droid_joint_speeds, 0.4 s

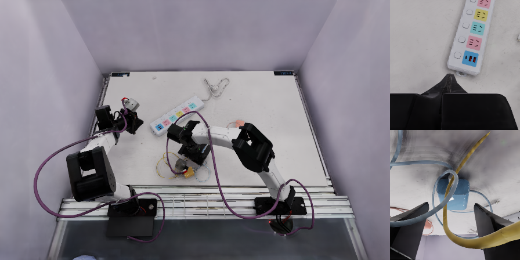R joints 59 126 96 -61 10 -89, 267 18 36, 14 -11 -98, 52 85 -2, 69. L joints 16 82 40 3 46 29, 365 291 117, 71 -55 -44, -60 -80 2, 0. Camera -182 25 946, 51 2 -86, -1 -100 -2

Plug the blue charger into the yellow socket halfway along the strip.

[0.00, 0.01, -0.06, 0.08, 0.00, 0.00, 0.16, 0.00, 0.00, 0.00, 0.00, 0.00, 0.00, 1.00]
